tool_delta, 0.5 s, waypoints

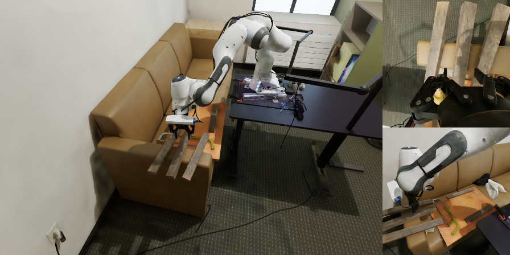R -47 848 826, 3 98 -20, -99 6 14, 70. Camera 1197, 0 68 73, 100 0 0

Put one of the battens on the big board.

R518518537497501512499
